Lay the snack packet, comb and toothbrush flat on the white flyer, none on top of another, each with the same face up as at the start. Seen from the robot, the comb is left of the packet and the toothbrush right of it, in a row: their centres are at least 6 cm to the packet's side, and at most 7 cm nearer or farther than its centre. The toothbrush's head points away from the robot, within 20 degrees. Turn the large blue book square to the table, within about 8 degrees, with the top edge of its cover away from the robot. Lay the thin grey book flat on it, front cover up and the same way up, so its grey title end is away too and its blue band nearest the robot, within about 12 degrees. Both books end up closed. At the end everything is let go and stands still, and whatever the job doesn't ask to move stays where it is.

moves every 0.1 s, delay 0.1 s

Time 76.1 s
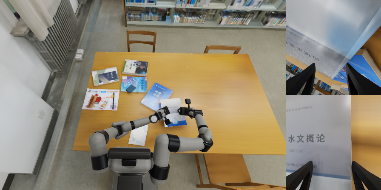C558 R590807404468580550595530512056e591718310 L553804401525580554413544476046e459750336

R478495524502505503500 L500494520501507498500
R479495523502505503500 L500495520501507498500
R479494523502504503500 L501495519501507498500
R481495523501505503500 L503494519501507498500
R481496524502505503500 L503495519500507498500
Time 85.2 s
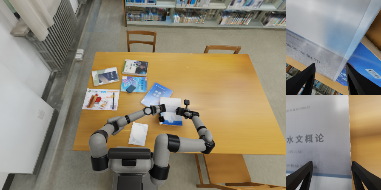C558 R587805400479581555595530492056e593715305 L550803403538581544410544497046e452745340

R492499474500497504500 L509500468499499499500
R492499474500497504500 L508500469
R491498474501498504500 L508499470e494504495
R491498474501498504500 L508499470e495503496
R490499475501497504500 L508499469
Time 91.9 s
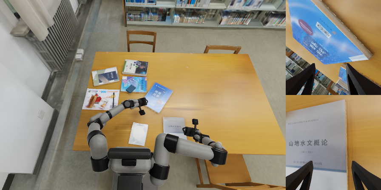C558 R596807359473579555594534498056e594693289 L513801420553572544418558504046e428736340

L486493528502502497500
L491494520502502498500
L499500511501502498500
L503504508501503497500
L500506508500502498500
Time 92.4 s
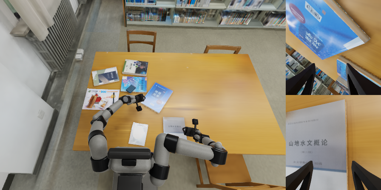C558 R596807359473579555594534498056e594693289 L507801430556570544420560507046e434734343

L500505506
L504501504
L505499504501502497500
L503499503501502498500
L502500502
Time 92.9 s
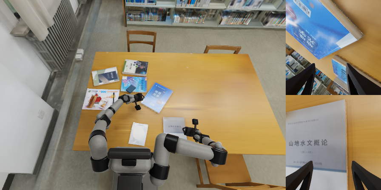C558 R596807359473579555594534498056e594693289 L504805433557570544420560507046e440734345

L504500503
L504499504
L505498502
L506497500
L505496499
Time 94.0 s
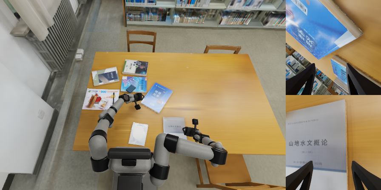C558 R596807359473579555594534498056e594693289 L504806435558569544421561508046e445733346

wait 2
L502513500
L504526501499500499500
L509526495
L513526489497501498500
L512517491
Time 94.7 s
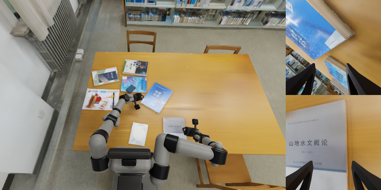C558 R596807359473579555594534498056e594693289 L504812437557569544421560508046e451737346

L507507496
L505502499
L505500499501500500500
L507502497
L504504496
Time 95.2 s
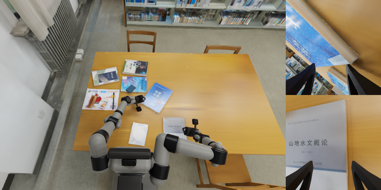C558 R596807359473579555594534498056e594693289 L508814434559568543422562510046e453741345

L503504494
L504505491e488504496
L508506487e487506494
L511505486
L516504482
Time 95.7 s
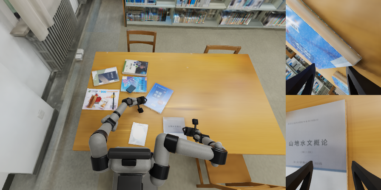C558 R596807359473579555594534498056e594693289 L512814431558568544421561510046e447744342

L521505477
L525507475
L525508476
L528505477
L531503477498500499500
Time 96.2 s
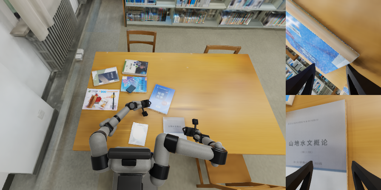C558 R596807359473579555594534498056e594693289 L522814422558568545421560510046e443751337

L532502479
L533503479
L533503481
L532503483
L528501486499497500500
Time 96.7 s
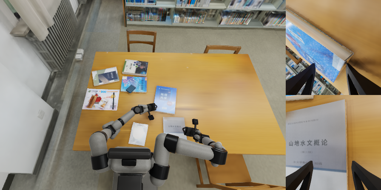C558 R596807359473579555594534498056e594693289 L536814414559568544422561509046e447755334

L525500489499494500500
L519501491499494499500
L517501491499496499500
L510501494e504500500
L506501496e501498501
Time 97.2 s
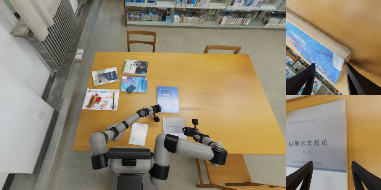C558 R596807359473579555594534498056e594693289 L544814411555568549421562503046e451757332

L495499498
L486497499
L485480500
L487469500
L495476501
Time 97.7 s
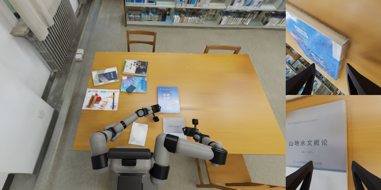C558 R596807359473579555594534498056e594693289 L542809410556567548422562503046e447757332

L498493501
L497505498
L497507497
L497506498
L497505498
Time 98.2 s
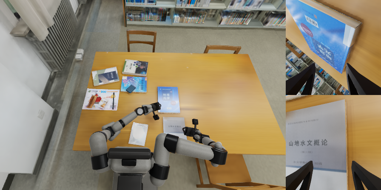C558 R596807359473579555594534498056e594693289 L542803411556566549422563504046e445756333

L498504498
L499503499
hold
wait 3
R499500501 L504499485499499502500
R499500502 L507498470498499504500
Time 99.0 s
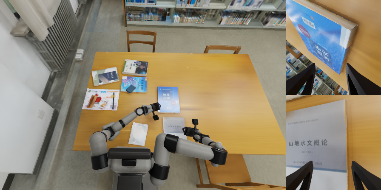C558 R596807359473579555594534498056e594693289 L541804410554568549421561502046e444757332

R499499503 L511497462498499503500
R500499503 L508497467498498503500
R501499503 L506498468498498504500
R501499503 L507496467499498503500
R501499504 L507495467499498503500
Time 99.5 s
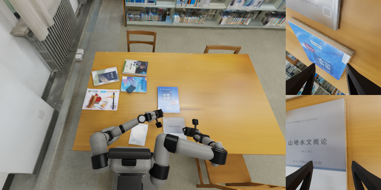C558 R597807359473579554594534498056e594693289 L546803391548574546417555499046e441761327

R500498504500499499500 L506496468499498504500e497501496
R499498504 L507496469499498504500e499500498
R498499503 L508493470499499503500
R499499503 L509490472500498502500
R499499504 L509492473500498502500
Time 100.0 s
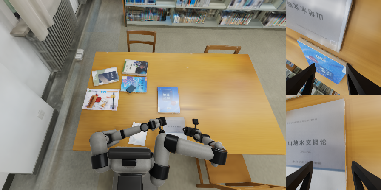C558 R597807359473580554594534498056e594693289 L549802374542579545413549495046e441763323

R498499504 L508495479
R499499503 L505499488500499500500
R500499503 L503505491
R500499503 L504507489500499501500
R500499502 L504506492e503500500
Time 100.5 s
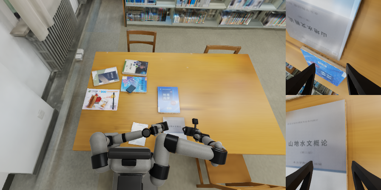C558 R597807360473580554594534498056e594693289 L551803364539581544412546494046e442765321

L503503496
L502502497
L502501498
L502501498
R500500500 L503501497
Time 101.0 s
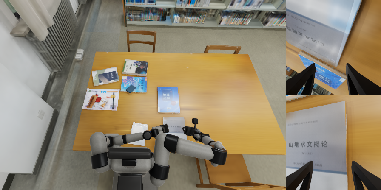C558 R597806360473579554594534498056e594693289 L552806361538582544411545493046e443765320

L503501497501500500500
L503500498
L503498500
L502498501
L501498501
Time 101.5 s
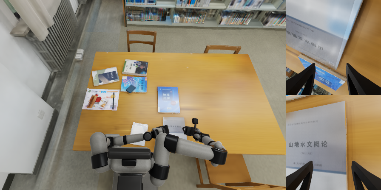C558 R597806360473580554594533498056e594693289 L552807359537582544411544493046e444766319

L501498501
L501498501
L501498501
L501498501
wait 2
R498513496 L502510501
R496526492 L503521502500499499500
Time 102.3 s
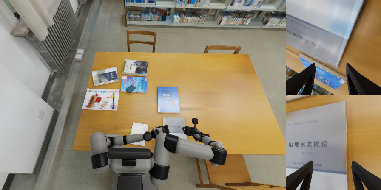C558 R597807360473580554594533498056e594694289 L553807360537581545411545493046e444766319

R495527494 L502521500
R496522495499499502500 L501513501
R499513499 L502505502
R499507501 L502504502
R492504500 L503505501
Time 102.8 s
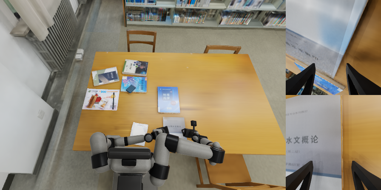C558 R597816359473580554594533498056e595700291 L554814359538581544411545493046e446767318

R489503499 L507502501
R489501499 L509500501
R488501499 L508499501
R491502498 L506499500
R492502498 L505499499
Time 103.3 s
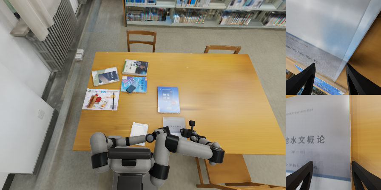C558 R594817359473580554594533499056e595701291 L556816360537581545411545492046e448768317

R489503497 L505498498
R486503497 L506497497
R485502497 L506495496
R484501496500499503500 L507494495
R483498497500499504500 L507492495
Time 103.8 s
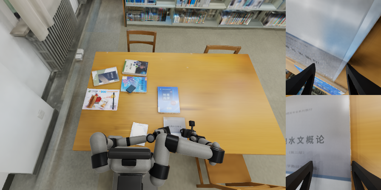C558 R594817359476580554595530497056e595700291 L556816360536582545411544491046e449768317

R482496498500498504500 L508488495
R483490502501498504500 L508482497
R484485503501498504500 L509476498500502497500
R484481502500498504500 L509472498501502497500
R483480501500498505500 L508471498500502498500
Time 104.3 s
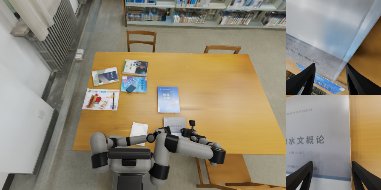C558 R594812359477581554596529498056e595697290 L556812359535582545410543490046e449767318

R483488500500499505500 L507479497500502498500e500494509
R482496500501499505500 L507488498500502497500e500495507
R482501499500499505500 L507492498501502498500
R482501499500499505500 L507493498
R482500501500499505500 L507492498501502497500
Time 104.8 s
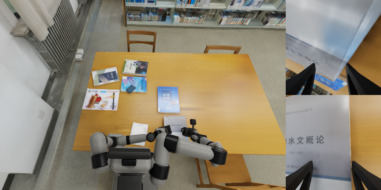C558 R594808358477581554596529498056e594693289 L557807359535582545410543491046e449766320

R482500501500498505500 L507492499500501497500
R482500501501498505500 L507492499500501497500
R482500501501498505500 L507491499501501497500
R482501500501498505500 L507491499501501497500
R483501500500498505500 L507492499500502497500
R483501500500498505500 L507492498500502497500
R483500501501498505500 L507492499501501497500
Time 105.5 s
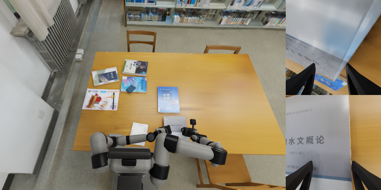C558 R594808358477581554596529498056e594693289 L556807359535582545410543491046e449766320

R483500501501498505500 L507492499501501497500
R483501500500498505500 L507492498500502497500
R483500504500498505500 L506491502500502497500
R482498508501498505500 L506490507501501497500
R481496516501499505500 L505488513501502497500
R481495520501499505500 L505487517502502497500
R481494526501499504500 L505486522502502497500
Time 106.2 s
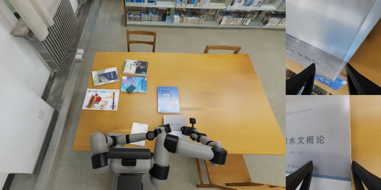C558 R593807362477581554596530497056e594694289 L556806363534582545410543490046e449765321

R481495528501499504500 L505487523501502498500
R481496531502499504500 L505488525501502497500
R482498531501499504500 L506489526502502497500
R481500530501499504500 L506492524502503497500
R481500530501499504500 L506491524501503497500
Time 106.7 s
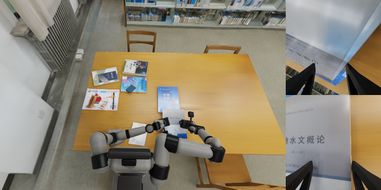C558 R591805375477580555595530497056e595699293 L553805377534582547410543490046e449761326

R481500530501499504500 L506491524501502497500
R481499531501499504500 L507490525501502497500e506486514
R482499530501499504500 L507490524501502497500e506485515
R481499530502499504500 L506488526502502497500
R481500530502499503500 L507489526502503497500
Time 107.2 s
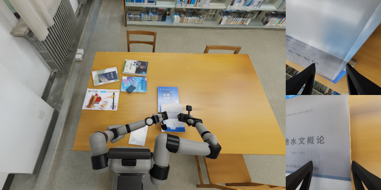C558 R589805389477580556595530496056e595707299 L551806391533581548410542490046e451756331

R482501529501499503500 L507490525501503497500
R482500530501498503500 L507489524501502497500
R483499531501498503500 L508488524502502497500
R483499531501499503500 L508489525502503497500
R482498530501499503500 L508489526502503497500
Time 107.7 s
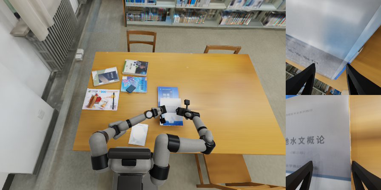C558 R587805403477579557595531496056e592716307 L549806405533581549410543491046e455752336

R481500531501499503500 L507491526501502498500
R482501531502499503500 L508491525501502497500
R482504527502499503500 L509493521502502497500
R483506523501498504500 L509495518502503498500
R484505517501498504500 L510495512501503498500
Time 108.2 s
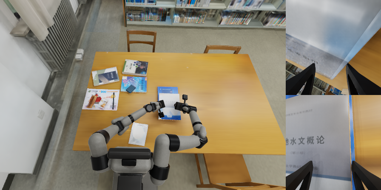C558 R585807416478579557595530495056e587724316 L547807418533580550410542492046e462745340

R485502515501498503500 L511493509501502497500
R486504510501498503500 L512495504501502497500
R486507506501498503500 L513498500501503497500
R488509503501498504500 L511500498500503497500
R489508501501498504500 L510499498500502497500
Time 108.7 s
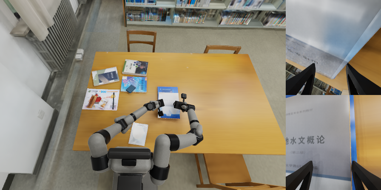C558 R584810419478579557595530495056e583727320 L547811422533580550410542492046e467741341

R494504502501499503500 L506498499500502497500
R498503501501499503500 L502499500500502497500
R503501502501499503500 L496499500
R507500502 L490499500
R512499501 L486499500
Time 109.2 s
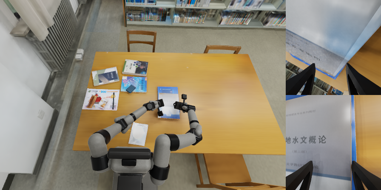C558 R584812419475578557594533497056e582728321 L547810422537578550411545495046e466741341

R515496500 L482501500
R515480499 L480489501499499503500
R512466499 L485472501
R511473500 L490479503e483492505
R510491500 L492495502e493492504
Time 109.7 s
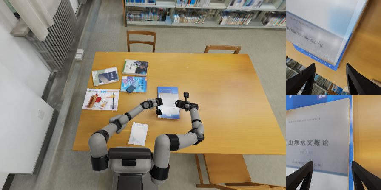C558 R587803421473577558594535498056e584724320 L544801422538578550412547495046e457743342

R506505495 L492506501
R504507495 L491507502
R505505496 L493505502
R505503497 L494503501
R503503498 L495503501
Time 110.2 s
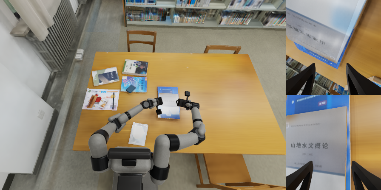C558 R588801421473577558594534498056e584722320 L543801422538578550411546496046e457741342

R502503498 L497502501
R502502498
R502501499
hold
hold
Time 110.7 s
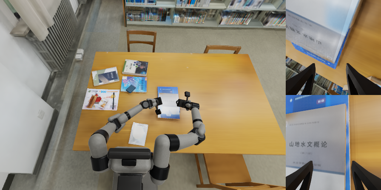C558 R589802420474577558594534497056e585722319 L542802422537579550411545495046e455742342

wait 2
R494500487499500497500 L488492495500500500522
R488501473498500494500 L477485489500500500522
R486502465498500492500 L467483489501499501513
R497502478499501495500 L476494495
R497500479499500495500 L478493494500499502523
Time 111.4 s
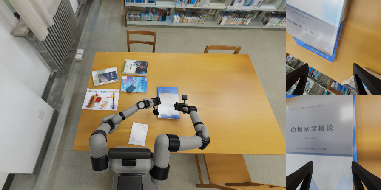C558 R583803411480580556596527497056e589718312 L535795418538578550411546495067e444743341

R490498475499500493500 L476486489499500501522
R483499468498499492500 L472481489500500500512
R485500468498500492500 L467483492
R487499468498501492500 L468481493
R487499469499500492500 L470478495
